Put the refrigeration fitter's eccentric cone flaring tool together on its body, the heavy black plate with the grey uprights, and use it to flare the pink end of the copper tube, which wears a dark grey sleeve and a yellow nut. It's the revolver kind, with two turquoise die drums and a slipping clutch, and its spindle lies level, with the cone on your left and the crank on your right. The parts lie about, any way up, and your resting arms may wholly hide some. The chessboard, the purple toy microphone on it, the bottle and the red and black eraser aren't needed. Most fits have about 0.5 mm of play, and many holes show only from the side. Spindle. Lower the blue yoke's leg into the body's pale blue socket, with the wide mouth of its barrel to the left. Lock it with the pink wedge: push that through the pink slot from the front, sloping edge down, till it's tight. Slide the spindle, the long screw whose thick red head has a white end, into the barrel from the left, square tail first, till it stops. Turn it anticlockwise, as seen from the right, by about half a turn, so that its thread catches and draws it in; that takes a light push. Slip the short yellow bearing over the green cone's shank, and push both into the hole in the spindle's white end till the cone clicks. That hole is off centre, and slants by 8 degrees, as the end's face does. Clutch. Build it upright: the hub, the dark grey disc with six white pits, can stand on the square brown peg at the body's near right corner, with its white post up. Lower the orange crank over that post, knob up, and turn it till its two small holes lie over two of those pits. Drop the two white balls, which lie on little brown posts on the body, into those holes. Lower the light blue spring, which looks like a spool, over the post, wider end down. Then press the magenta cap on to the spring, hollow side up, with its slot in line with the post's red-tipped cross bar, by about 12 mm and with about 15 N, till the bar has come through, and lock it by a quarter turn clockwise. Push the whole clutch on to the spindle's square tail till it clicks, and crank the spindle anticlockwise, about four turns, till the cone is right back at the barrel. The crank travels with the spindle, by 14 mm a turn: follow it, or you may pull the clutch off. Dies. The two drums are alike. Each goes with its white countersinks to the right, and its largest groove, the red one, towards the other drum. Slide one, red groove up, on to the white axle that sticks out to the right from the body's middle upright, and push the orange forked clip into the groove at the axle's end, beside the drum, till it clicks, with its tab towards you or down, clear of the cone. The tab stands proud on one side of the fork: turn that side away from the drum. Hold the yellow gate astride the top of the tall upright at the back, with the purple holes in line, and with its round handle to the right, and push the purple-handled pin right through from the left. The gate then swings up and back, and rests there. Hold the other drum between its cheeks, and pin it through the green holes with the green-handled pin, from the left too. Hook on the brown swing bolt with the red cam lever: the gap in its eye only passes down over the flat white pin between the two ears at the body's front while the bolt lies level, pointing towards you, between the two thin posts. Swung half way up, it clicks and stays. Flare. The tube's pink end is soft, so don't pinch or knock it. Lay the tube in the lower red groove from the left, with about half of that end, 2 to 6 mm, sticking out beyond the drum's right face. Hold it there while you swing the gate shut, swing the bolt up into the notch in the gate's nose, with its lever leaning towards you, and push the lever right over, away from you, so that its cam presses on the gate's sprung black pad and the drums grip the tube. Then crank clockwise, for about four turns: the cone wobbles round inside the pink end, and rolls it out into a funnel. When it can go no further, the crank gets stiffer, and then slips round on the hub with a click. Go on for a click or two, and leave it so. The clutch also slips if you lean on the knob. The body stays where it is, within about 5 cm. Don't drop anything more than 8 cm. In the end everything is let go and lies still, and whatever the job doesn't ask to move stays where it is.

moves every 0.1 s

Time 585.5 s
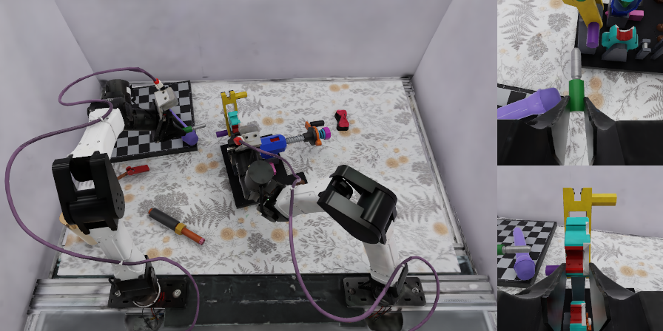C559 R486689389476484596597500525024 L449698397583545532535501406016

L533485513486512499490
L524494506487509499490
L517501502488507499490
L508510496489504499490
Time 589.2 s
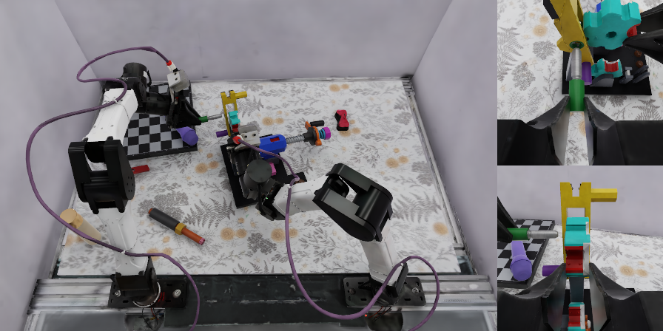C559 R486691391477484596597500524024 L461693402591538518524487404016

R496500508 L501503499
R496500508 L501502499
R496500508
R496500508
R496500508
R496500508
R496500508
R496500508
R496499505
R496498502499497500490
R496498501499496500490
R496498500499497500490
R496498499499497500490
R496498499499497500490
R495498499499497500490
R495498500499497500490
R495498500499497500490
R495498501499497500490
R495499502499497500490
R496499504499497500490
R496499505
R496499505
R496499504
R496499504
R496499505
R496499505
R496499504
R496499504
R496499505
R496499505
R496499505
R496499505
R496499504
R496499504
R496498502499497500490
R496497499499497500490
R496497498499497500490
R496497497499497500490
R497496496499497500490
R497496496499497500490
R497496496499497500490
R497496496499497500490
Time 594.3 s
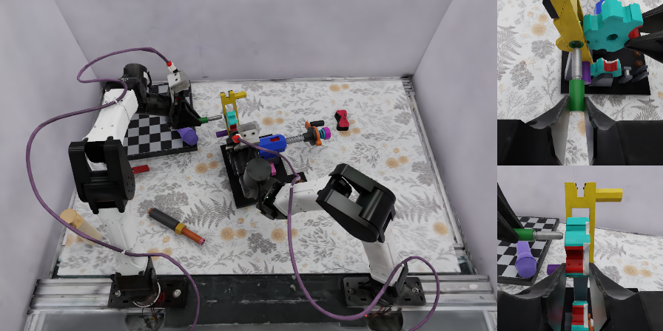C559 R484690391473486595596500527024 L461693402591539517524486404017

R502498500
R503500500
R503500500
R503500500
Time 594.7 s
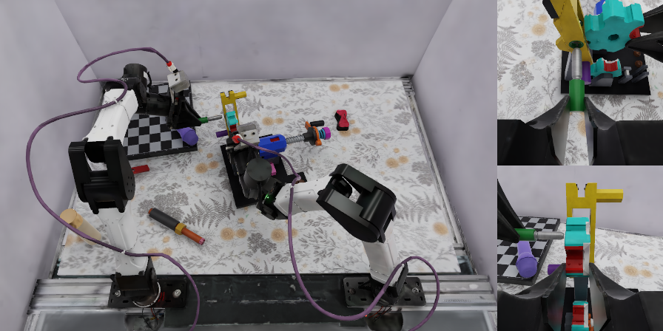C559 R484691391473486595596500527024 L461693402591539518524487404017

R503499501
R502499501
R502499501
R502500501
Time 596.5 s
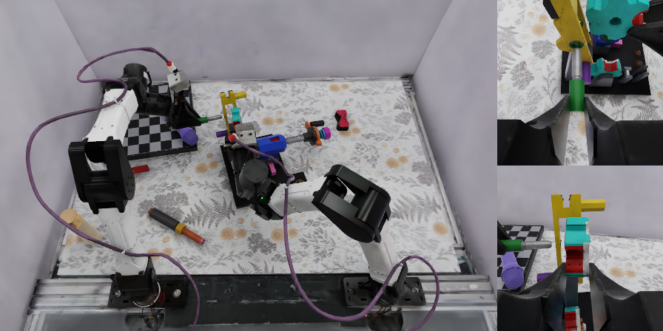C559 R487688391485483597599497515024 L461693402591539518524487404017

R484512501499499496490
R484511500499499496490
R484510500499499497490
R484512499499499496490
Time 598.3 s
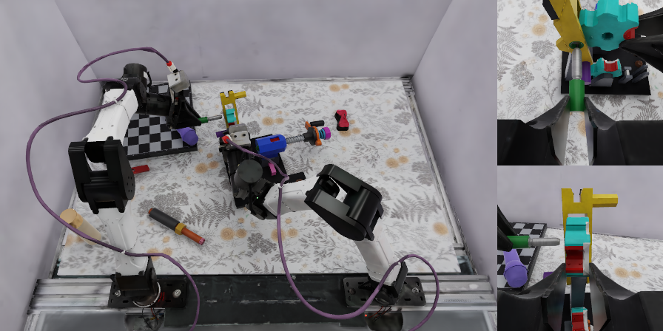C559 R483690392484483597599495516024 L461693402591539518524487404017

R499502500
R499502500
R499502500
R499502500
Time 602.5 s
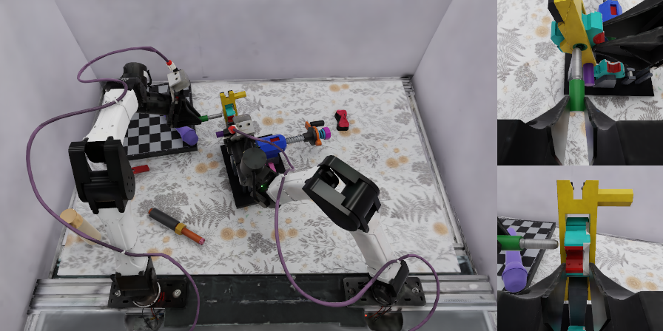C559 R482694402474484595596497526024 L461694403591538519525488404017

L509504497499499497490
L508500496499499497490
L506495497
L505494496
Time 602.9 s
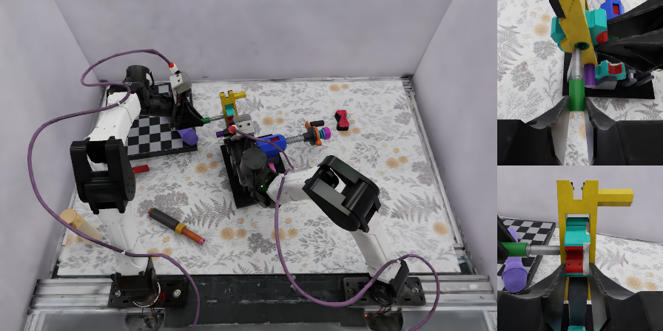C559 R482694402474484595596497526024 L462696403591538519526486405017

L505494496
L505494496
L505495496
L504496497
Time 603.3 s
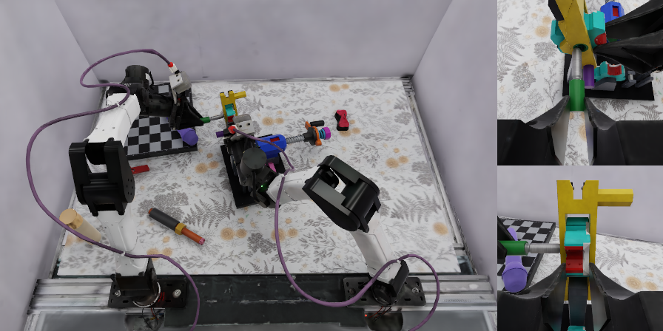C559 R482694402474484595596497526024 L462695403591537520527486405017

L504498498
L504499498
L503499498
L503499498
L503500498
L503500498
L503499498
L503499498
L503499498
L503500498
L503499499
L503500499
L502498497
L502497496
L503497496
L504497496
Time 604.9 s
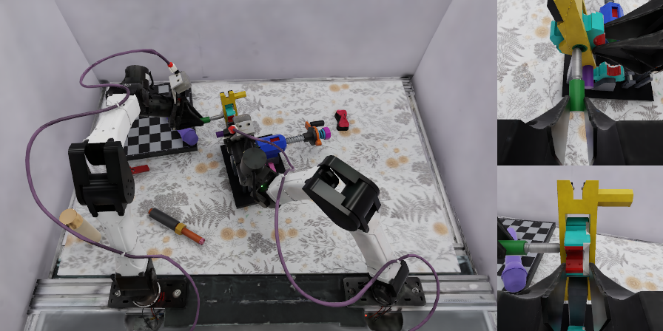C559 R482694402474484595596497526024 L463694402591536520526486405017

L504497497
L500499500
L499499499
L499499499
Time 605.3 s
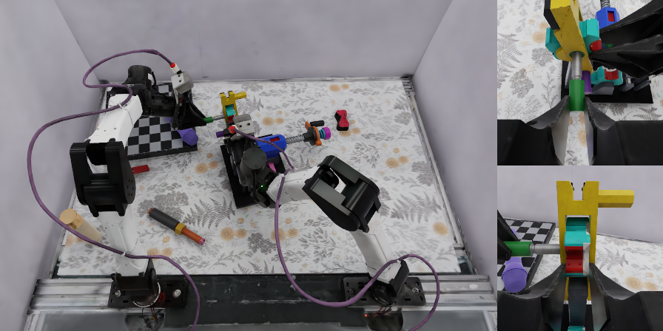C559 R482694402474484595596497526024 L464694402592535519525487404016

L500500500
hold
hold
hold
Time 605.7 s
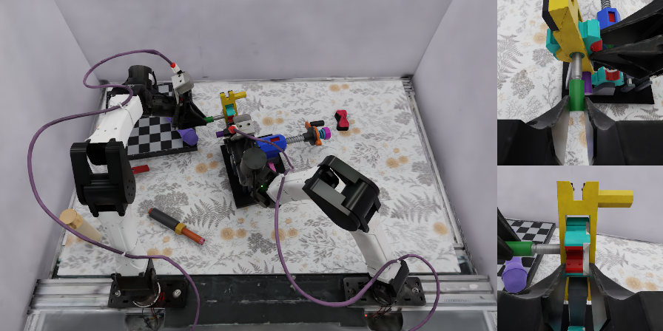C559 R482694402474484595596497526024 L464694403592535519525488404016

hold
hold
hold
L502498499499500500490
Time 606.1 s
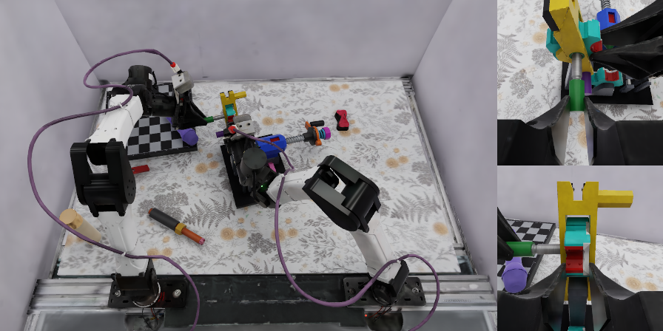C559 R482694402474484595596497526024 L464694402592535519525487404016

L505497498
L507496498501501499490
L508495497
L508494496501503498490
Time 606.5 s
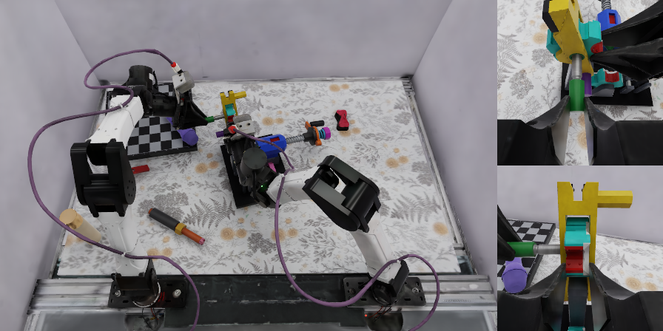C559 R482694402474484595596497526024 L465694403592535520526487404016

L509494496501503498490
L508494497501503499490
L508495497
L509496498501502500490
L509497500500501500490
L512497500
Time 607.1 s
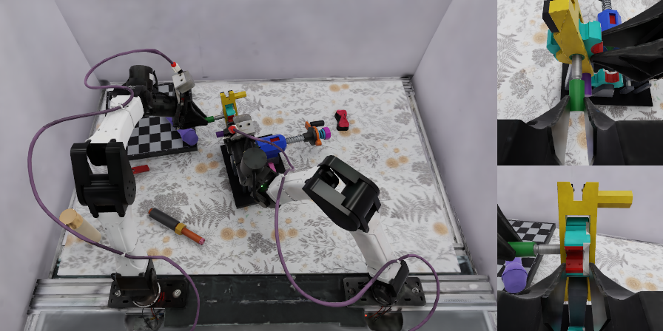C559 R482694402474484595596497526024 L465694403591535520526486405016

L514497501
L516497502
L519497503503503500490
L521497503504503500490
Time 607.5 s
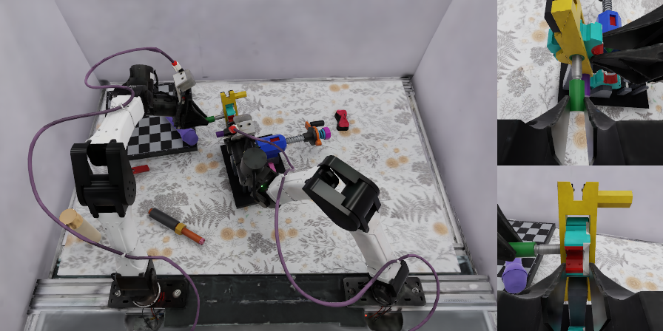C559 R482694402474484595597498526024 L465694403591536521528483406017

L523497504505504500490
L525497505505504500490
L521498504504504499490
L514498501
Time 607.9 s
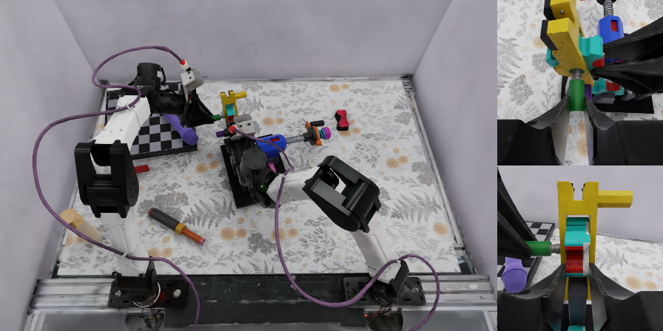C559 R482694401474484595597498526024 L469693404591537521527487405016

L515498502501502498490
L518497500502504497490
L521495499502505497490
L517497501503504498490
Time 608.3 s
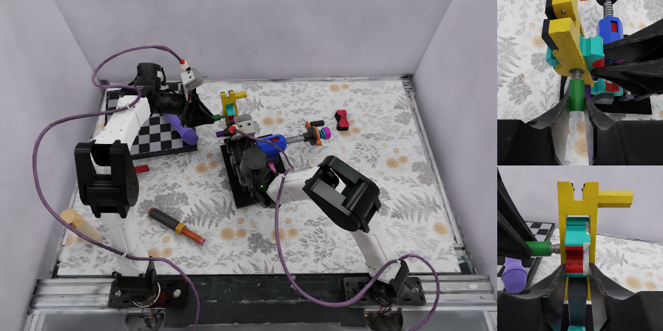C559 R482694401474484595597498526024 L470694404591537521528485405017

L513498502503503498490
L513498502503503498490
L513498502503503498490
L513498502503504498490
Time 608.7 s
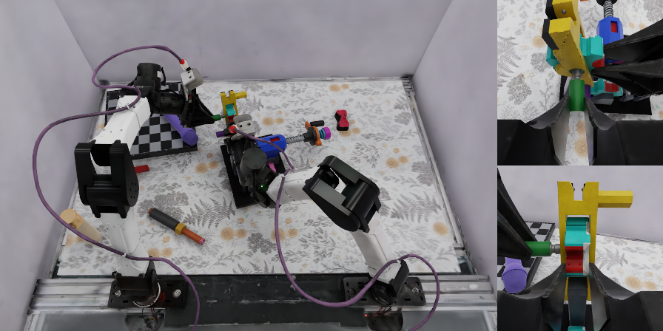C559 R482694401474484595597498526024 L470694404591537521528485405017

L513498502503504498490
L513498502503504498490
L513498502503504499490
L513498502503504499490
L513497502503504498490
L513498502503504498490
L513498502503504499490
L513498502503504499490
L513498502503504498490
L513498502503504498490
L509498502503506499490
L504498501502509500490
L508497500502510499490
L512496498501510497490
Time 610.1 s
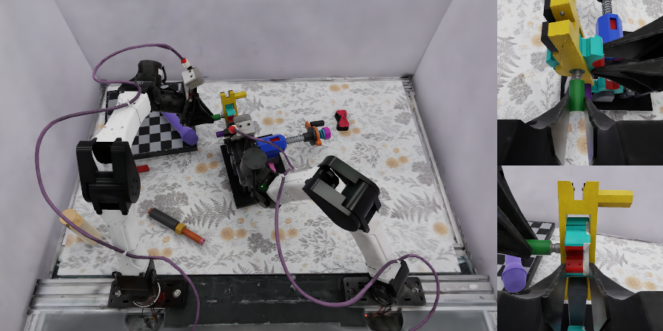C559 R482694401474484595597497526024 L469693404590539518525486404017

L513496497502508495490
L514495497501508495490
L514496498501507495490
L514496498500506495490
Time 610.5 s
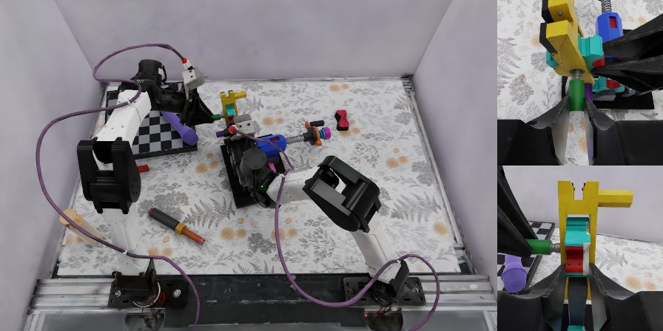C559 R482694401474484595597497526024 L469693404590539518524487404016

L514497499500505496490
L514499501500504496490
L517499502500504496490
L519499502500505496490
L522497501501506495490
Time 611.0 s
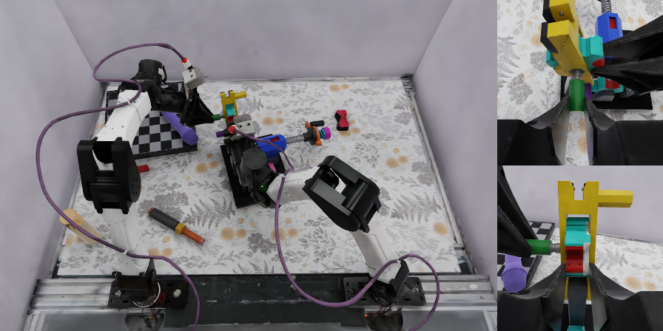C559 R482694401474484595597497526024 L469693404590539518525486404016

L526495500502508494490
L521496501502506495490
L517498503502505496490
L517498503502505496490
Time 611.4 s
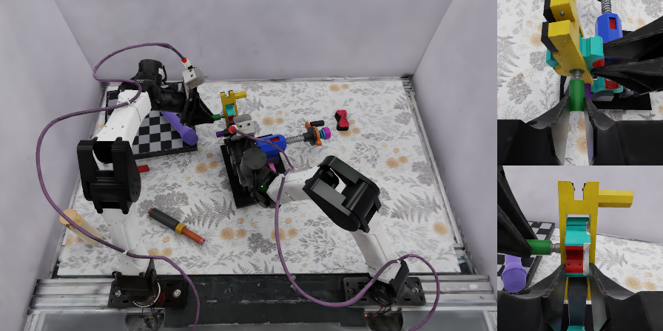C559 R482694401474484595597497526024 L470693404590539518525485404016

L517498503502506496490
L517498503502506496490
L518498503503506496490
L517498503503506496490
L517498503503506496490
L517498503502506496490
L517498503502506496490
L517498503503506496490
L518498503503506496490
L518498503502506496490
L517498503503506496490
L517498503503506496490
R500500500500500501519 L517498503502506496490
R500500500500500501519 L517498503502506496490
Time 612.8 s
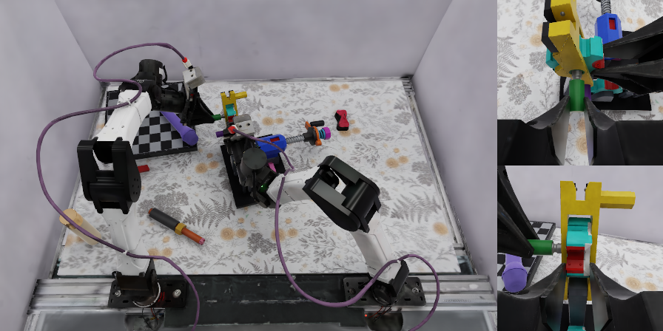C559 R481694401472484595596497528033 L471693404590539517524486404016

R501500500500500501517 L517498503502506496490
R506501502499503502500 L509499503501504496490
R507501502499504502500 L508499503502503496490
R507501502499504502500 L508499503502503496490
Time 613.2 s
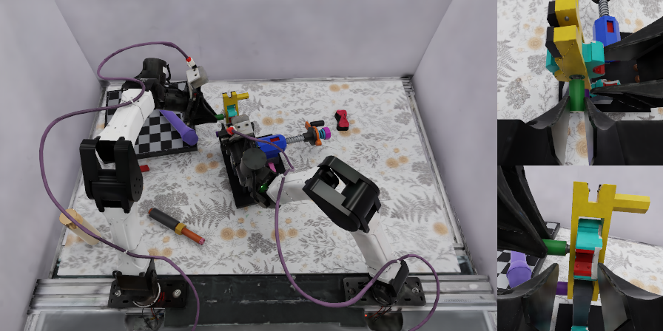C559 R481694401470483594595496530042 L472693404591539516524485404016

R506501502499504502500 L508499503502503496490
R506501502499503502500 L508499503502503496490
R506501502499503502500 L508499503502504496490
R506501502499503502500 L508499503503504496490
R505501501499503501500 L508499503503504496490
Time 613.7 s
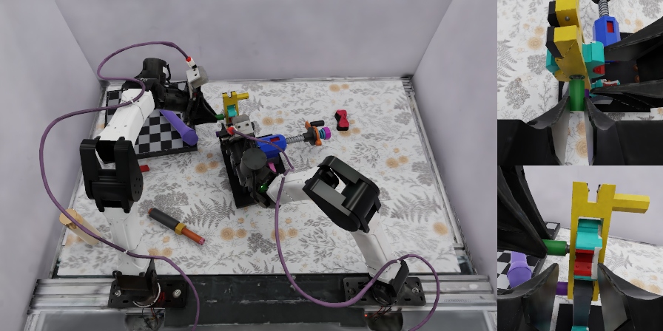C559 R481694401470483594596497529042 L472693404591539516524485404016

R505501501499503501500 L508499503503504496490
R504501501 L508499503503504496490
R504501501 L508499503503504496490
R503501500 L508499503503503496490
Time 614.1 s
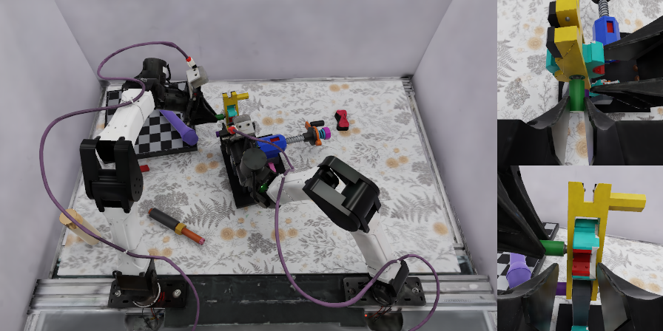C559 R481694401472484595596498528042 L472693404591539516523485404016

L508499503502504496490
L504499502502503497490
L503499502502502497490
L504499502502502497490
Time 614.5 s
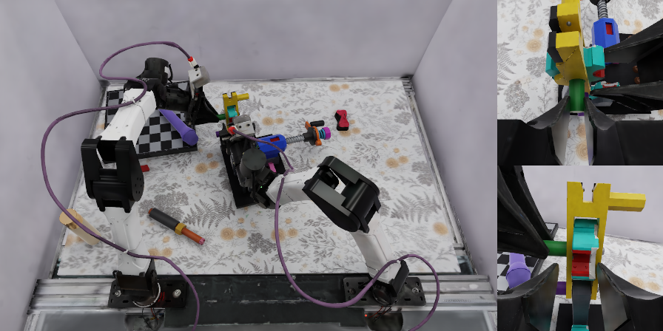C559 R481694401473484595596498527042 L473693404591539515523485404016

L504499502502502497490
L504499502502502497490
L504499502502502497490
L503499502502502497490
L503500502502502497490
L503499502502502497490
L503499502502502497490
R500501493 L502500501501501498490
R501502487 L501500500500500500490
R504504478 L500501503
R505501473 L499502505
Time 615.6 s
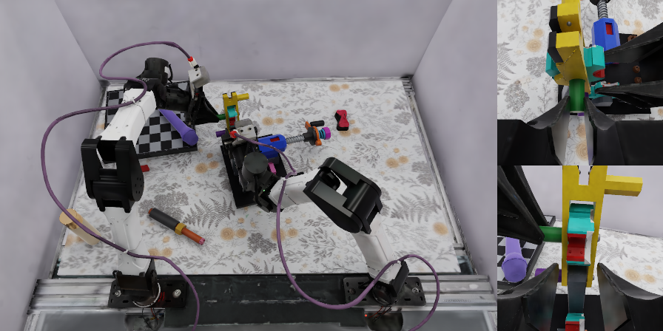C559 R483697398473487595596496527042 L473693404591539515523485404016

R504498469502499502500 L499501505
R505494469503499503500 L500501505
R504491480503500504500 L500501505
R503490490503501504500 L499501505
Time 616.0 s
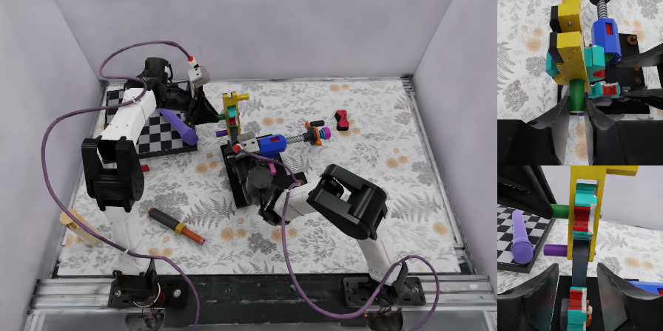C559 R485699389471487595596496529042 L473693404591539515523484404016

R500490497503501503500 L500501505501500500523
R500493499503501502500 L500501505501500500523
R499494499502500502500 L499502504502500500520
R499494498 L488508507500496503500
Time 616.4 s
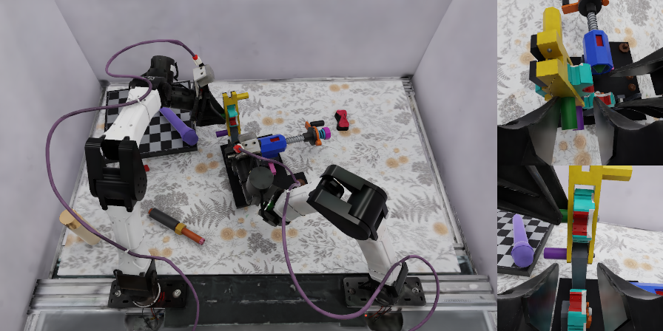C559 R485697389472486595596497528042 L478691403593535511517485403038

R498496498 L483510509500495504500
R498497498 L485510508499495504500
R498498499 L487510506499496504500
L483505503500497504500
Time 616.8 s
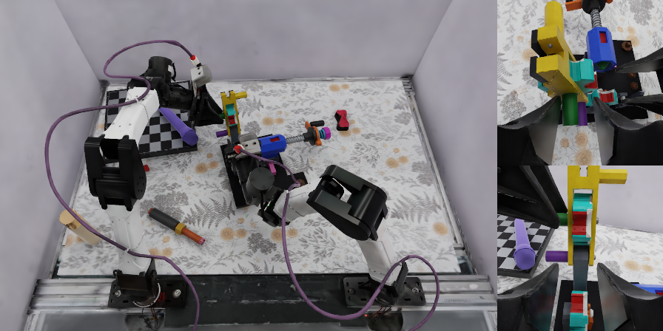C559 R485696389472484595596498528042 L476692404593535512518484403038

L479501499500497504500
L476498496500498503500
L477496495500498503500
L481494493
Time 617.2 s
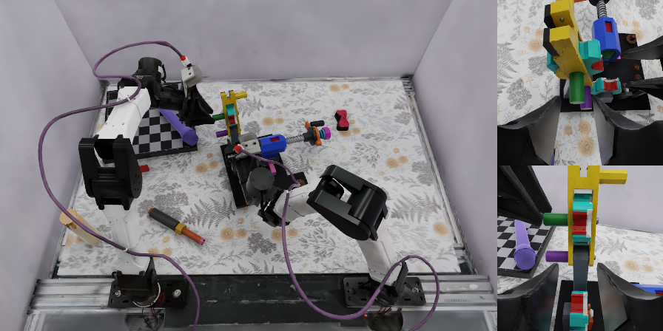C559 R485696389472484595596498528042 L469692405592537515521485403038

L486493492
L491493492
L492492493
L492492493
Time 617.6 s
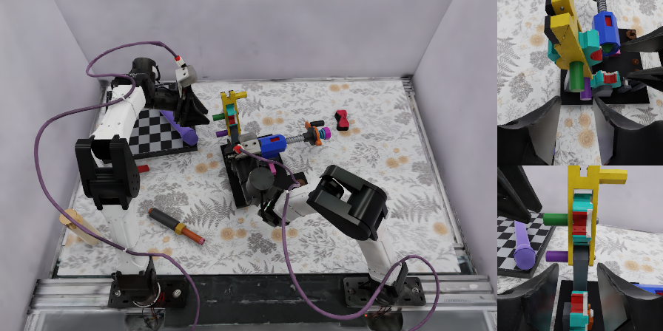C559 R485696389472484595596498528042 L466691404592537515522485403038

L491492493
L490493493
L492494493
L495495494
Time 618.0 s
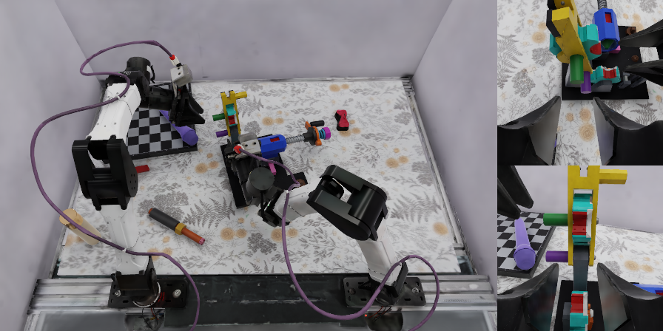C559 R485696389472484595596498528042 L463690403591538516522487403038

L499496495
L500497495
L501498496
L501498496
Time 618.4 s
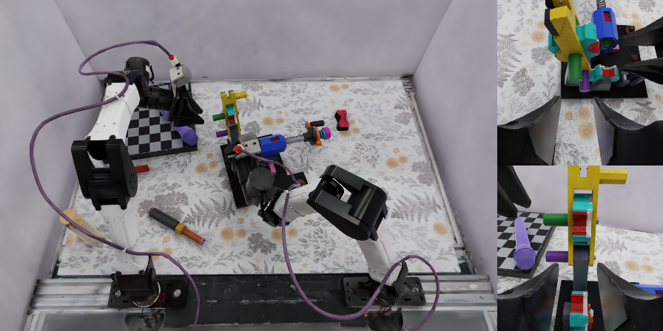C559 R485696389472484595596498528042 L463690403591538515522486403038

L501498497
L500498498
L500498499
L501499499
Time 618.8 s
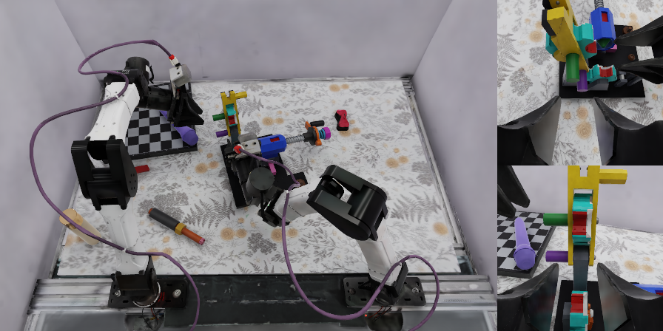C559 R485696389472484595596498528042 L463689402591538514521486403038

hold
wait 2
R511500499500500494500 L497501499495498502500
R521499498500499488500 L494502498490495503500
R541496495498497478510 L487504496481490506500
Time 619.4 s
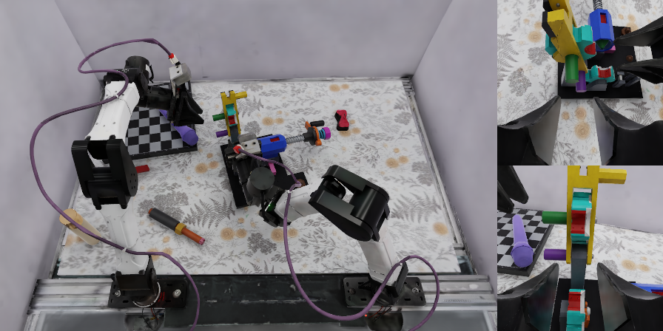C559 R487696388471486595596494528043 L463688402591538514522483404038

R555494490496493470510 L481507494473485510500
R563493491493491468512 L475511493467480514500
R561498490491489468506 L472514491463476516500
R553510488487486469509 L470517489461474517505
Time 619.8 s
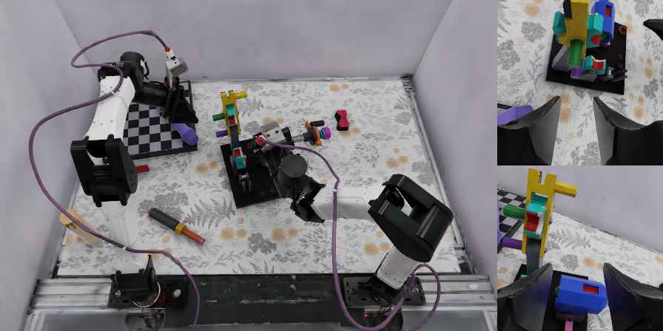C559 R506685386465495594591474532057 L458688401586549516538462416039

R548524485483485469506 L469518488461472517505
R547532484480484471510 L468518488462471518506
R548534482478483474507 L468519487462470518500
R552534480477482478510 L468518488463468518500
